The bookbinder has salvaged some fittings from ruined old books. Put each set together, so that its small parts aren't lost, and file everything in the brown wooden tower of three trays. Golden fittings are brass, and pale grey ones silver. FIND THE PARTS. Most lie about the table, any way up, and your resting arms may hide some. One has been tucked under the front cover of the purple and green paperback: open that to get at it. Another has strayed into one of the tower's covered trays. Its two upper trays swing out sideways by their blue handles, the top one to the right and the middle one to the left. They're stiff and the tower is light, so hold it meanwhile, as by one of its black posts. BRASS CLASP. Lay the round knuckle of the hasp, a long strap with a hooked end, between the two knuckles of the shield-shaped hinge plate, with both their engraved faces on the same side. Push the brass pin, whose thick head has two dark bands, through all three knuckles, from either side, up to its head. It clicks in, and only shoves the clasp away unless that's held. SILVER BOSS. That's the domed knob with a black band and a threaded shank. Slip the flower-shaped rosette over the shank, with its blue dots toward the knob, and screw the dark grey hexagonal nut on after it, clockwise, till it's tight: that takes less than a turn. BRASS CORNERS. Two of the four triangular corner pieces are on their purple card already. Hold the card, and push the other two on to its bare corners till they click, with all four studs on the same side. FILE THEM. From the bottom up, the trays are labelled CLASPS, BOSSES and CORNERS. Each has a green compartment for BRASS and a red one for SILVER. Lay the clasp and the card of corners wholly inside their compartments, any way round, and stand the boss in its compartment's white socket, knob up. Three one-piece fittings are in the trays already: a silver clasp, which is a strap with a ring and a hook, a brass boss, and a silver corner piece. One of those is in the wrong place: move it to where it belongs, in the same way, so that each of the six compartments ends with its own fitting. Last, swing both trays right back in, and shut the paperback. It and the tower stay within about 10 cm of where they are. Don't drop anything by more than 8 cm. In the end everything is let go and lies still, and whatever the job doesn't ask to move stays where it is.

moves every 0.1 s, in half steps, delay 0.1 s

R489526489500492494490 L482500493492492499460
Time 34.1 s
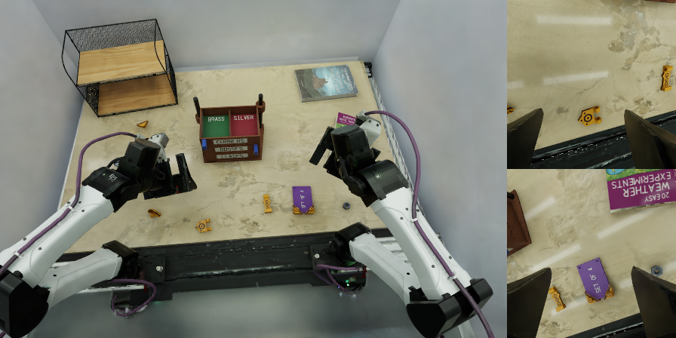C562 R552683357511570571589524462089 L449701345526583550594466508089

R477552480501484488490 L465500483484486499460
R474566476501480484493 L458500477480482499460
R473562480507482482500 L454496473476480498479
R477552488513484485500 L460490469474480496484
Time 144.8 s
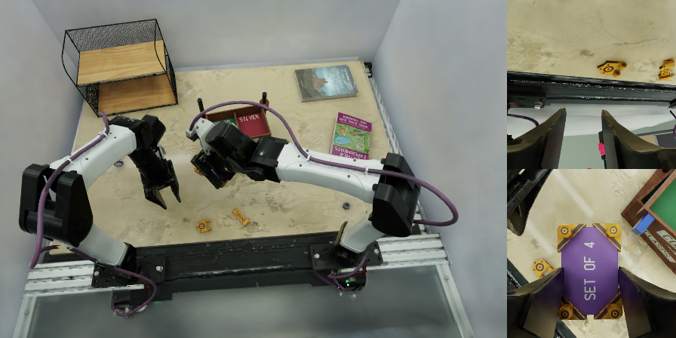C562 R468684352446571545564500577060 L441710334517596479591493541040

R525496594483534485490 L471522512531522510500
R523504568487526487490 L477522510524516508500
R521506564487524487490 L477522510524518508500
R519508564485524489490 L479522515527520510500
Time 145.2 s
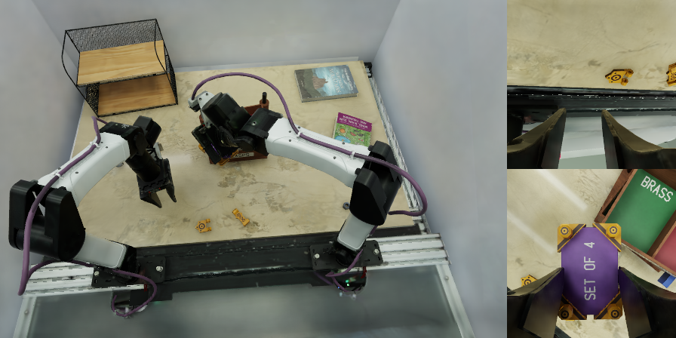C562 R471682366455575548574501567060 L438709335513599490594491534040

R514504577485528489490 L477524514529520510500
R513506593489538491490 L477522518535524511500
R515512591493542491490 L478520522541526511500
R515516563495534492490 L484520521531524510500
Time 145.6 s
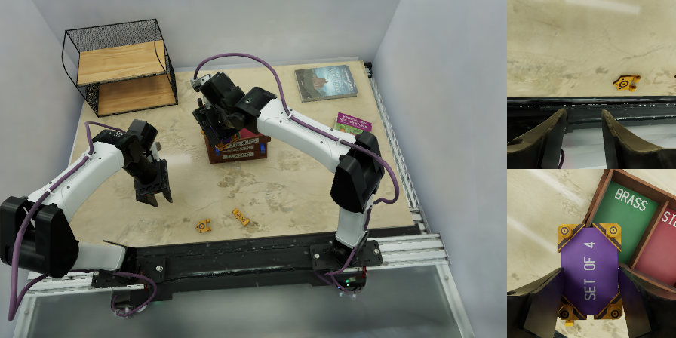C562 R470680379463578550583503556060 L435709336510599504596489524040

R514520561501540490490 L490520525535524513500
R513520565507546490490 L496520530539526513500
R509536563509544493490 L500522528541526513500
R512552553509536493490 L504516528539524511500
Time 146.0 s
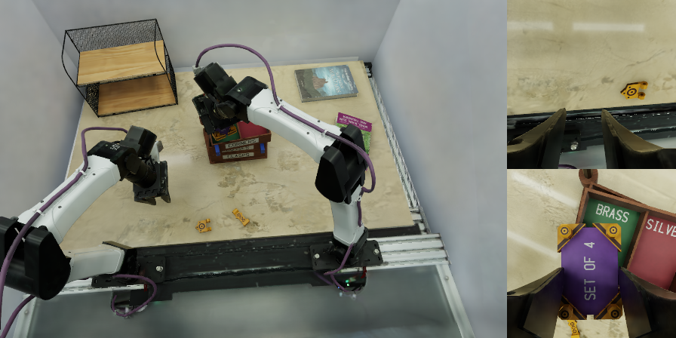C562 R470682387473578556591501542060 L435709337508598518599490511040

R515558539507528492490 L506514534535518511500
R513556535508522495490 L506516532527514510500
R510548531506518494490 L504518528520510507500
R510540525504514494490 L508516529525512508500
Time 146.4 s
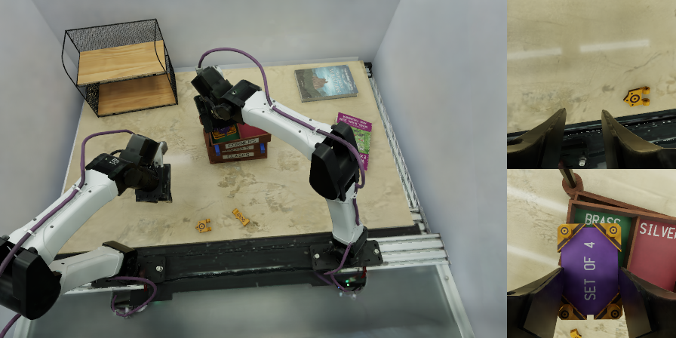C562 R471687390479578559594499535060 L436709339507595530600492502040

R508528523504512496490 L512516529529514508500
R511522519504510496490 L516514529533518508500
R511522517504510494490 L518512533535516509500
R513524517502508494490 L517510537535516509500
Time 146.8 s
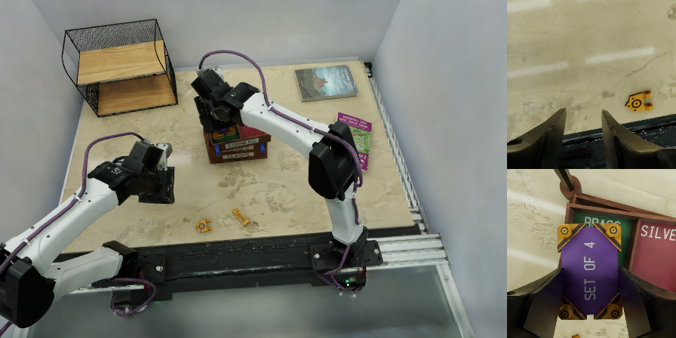C562 R471688391479577560594499534060 L438709339508591540600494494040

R513522513502508494490 L517510537535514509500
R509518511500506496490 L513508535531512508500
R506510504 L510508533526506506500
L506508529518504505500
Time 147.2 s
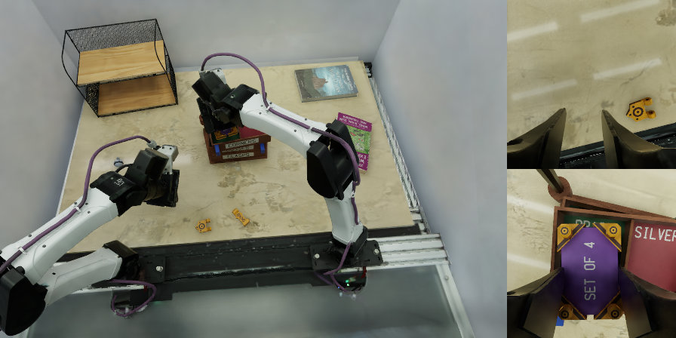C562 R473691393483577561595497530060 L440709341509586549599498486040

L502508526514500503500
R498496500 L502510522510500503500
R498496498 L503512518510500503500
R498496498 L503512518508502503500
